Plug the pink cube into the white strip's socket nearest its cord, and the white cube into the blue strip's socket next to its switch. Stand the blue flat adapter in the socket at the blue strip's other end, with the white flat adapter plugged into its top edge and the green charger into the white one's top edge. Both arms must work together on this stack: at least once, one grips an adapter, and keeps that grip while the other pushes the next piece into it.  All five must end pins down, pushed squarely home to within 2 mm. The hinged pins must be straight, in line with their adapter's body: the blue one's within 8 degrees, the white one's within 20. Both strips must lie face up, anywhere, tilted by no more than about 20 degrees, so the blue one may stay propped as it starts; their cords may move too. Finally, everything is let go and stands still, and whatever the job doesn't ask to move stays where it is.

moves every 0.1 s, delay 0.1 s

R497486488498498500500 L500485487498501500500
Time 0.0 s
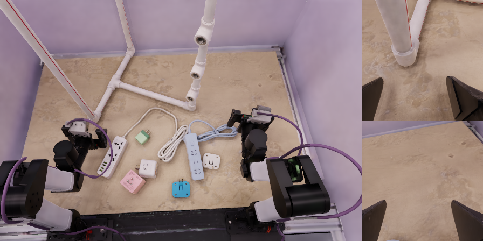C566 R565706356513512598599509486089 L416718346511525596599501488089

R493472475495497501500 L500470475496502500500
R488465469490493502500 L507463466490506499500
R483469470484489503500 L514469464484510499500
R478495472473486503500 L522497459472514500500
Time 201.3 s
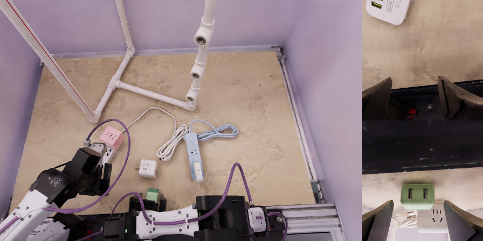C566 R476725279504594534400501510069 L431712288504595531600498491065

R502509504499504500500
R502507504499503500500
R502505504499503500500
R502505504499503499500
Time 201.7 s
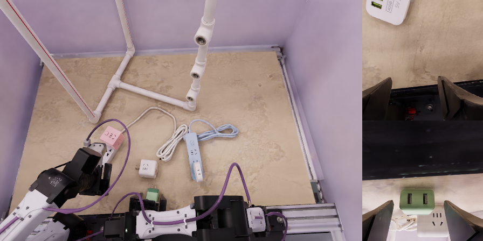C566 R476726279504594534400501510069 L431712288504595531600498491065

R503505504499503499500
R502505503499503499500
R501504501
R500502499
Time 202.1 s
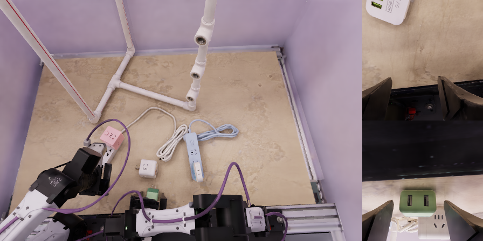C566 R476727280505594534401502511069 L431712288504595531600498491065

hold
R499499498
R499499498
R498499499
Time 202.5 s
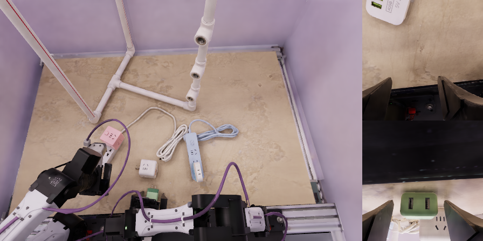C566 R477728280506594534401502513069 L431712288504595531600498491065

R498499499
R498498499
R498498499
R498498500
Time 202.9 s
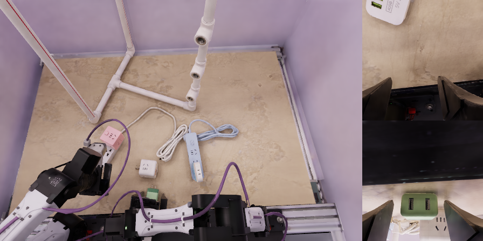C566 R477728280506594533401502513069 L431712288504595531600498491065

R497498500
R498498500500500501460
R499499500500500501460
R500500500500500500471
R500499500500500500488
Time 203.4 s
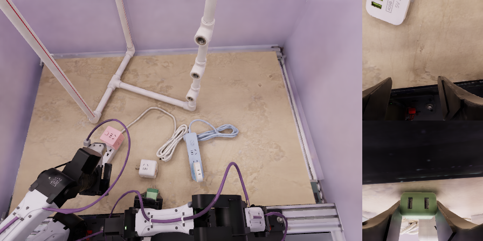C566 R476728280506594533401501513041 L431712288504595531600498491065

R501499500500500500488
R500499500500500500488
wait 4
R504486498497503502490 L511499503504506496500
R508472495494506504490 L523499506508512492500
R514465491489511508490 L534497509512517488505
R519459489486515511490 L539497511514520486505
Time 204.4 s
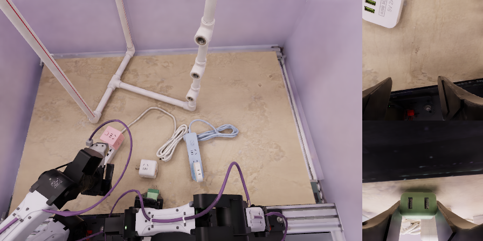C566 R477726279506595530401501515041 L434711288509594534599496485066

R522461487484517513490 L540496511515521485507
R528469485483517512490 L541495511516521485500
R533477483482517510490 L542492511516521485505
R533479482481517510490 L543489511517521485500
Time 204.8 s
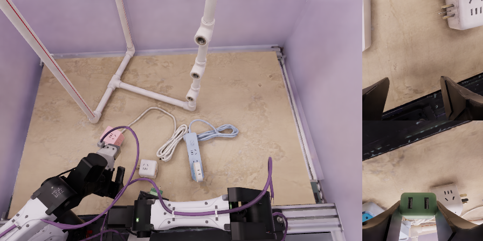C566 R481713276494598516406489531041 L445710291528586542593487465073

R530477483481517511490 L544487511517521485505
R528476483482516513490 L544486510518522485500
R528476483482516513490 L545484509519522484505
R529477483482515513490 L545483509520522484500
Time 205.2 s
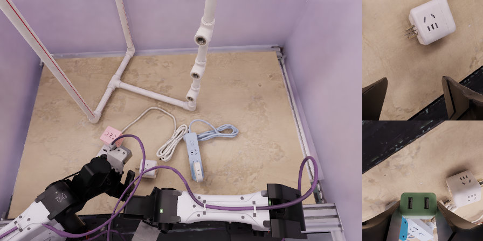C566 R489704274483598503414484548041 L456708293546576546582483445078

R527476484482515514490 L546481508520522484505
R527476485482515515490 L547479508521522483500
R526476485482514516490 L547478507521521483505
R525476485482514516490 L547478506521521483500
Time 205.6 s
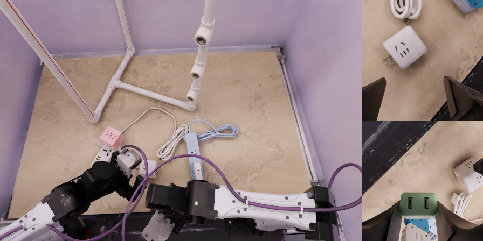C566 R497694271466594493426479564041 L468704295564561547567484428083

R525475486482513516490 L547477505522521483505
R524475487483512517490 L548475504523521482500
R524475489483511517490 L548474502524521481500
R524475490484510518490 L549472502524521480500
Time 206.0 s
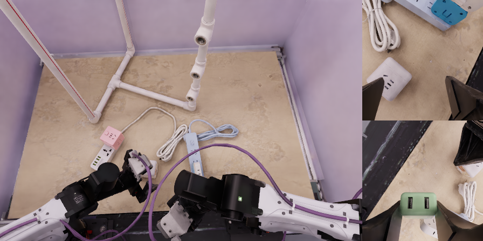C566 R505684270447584487441475577041 L480702296578547542552490415087

R523474494484509519490 L549472501525521480500
R522475496485508519490 L548472500525520479500
R520478505486507520490 L548474497526520478500
R516481510487504521490 L547475495527519477500
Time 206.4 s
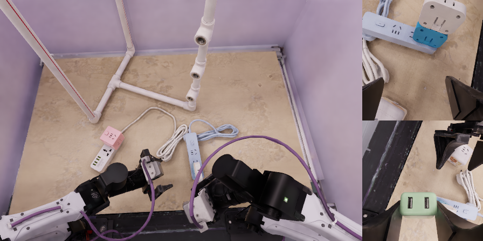C566 R514673273429570490462474589041 L493701297589532533535500406087

R507491520489501524490 L544481492527519476500
R498499523492498526490 L539486491527518475500
R490501512495493522490 L526481492522514478500
R485506509497491521490 L514472494518509481500
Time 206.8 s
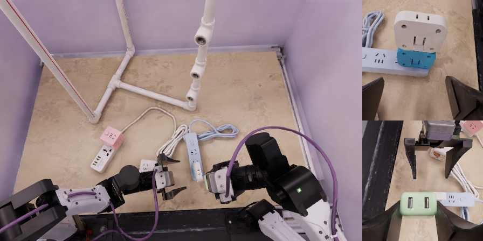C566 R520671283417555496482479596041 L506707295596517521519512403087

R482504510500492520490 L506461496514505484500
R484506515501496520490 L503465497511504487500
R486504517502498518490 L500477496507503492500
R487503513503497514490 L500482496506502494500
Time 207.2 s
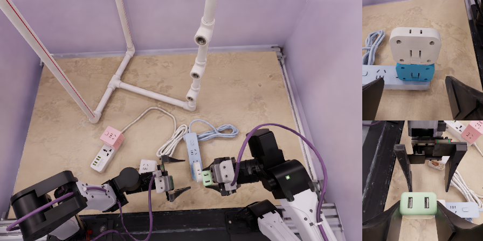C566 R518675286410543493483481597041 L508702295598506518516520403087

R489503509503496511490 L499486497505501495500
R491504505502496508490 L499491498503501497500
R493503503501496507490 L499496499
R494504502500497506490
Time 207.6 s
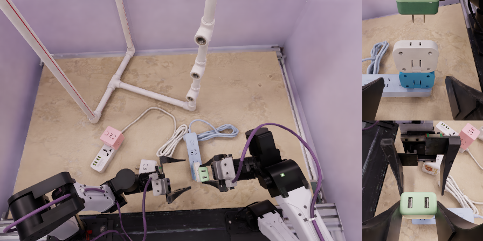C566 R516677289408538494484477596041 L509698294599500516515524404087

R495506502499497506490
R495509501499497505490 L499503501
R495509501499497505490 L499504501
R495506501500497505490 L499504501
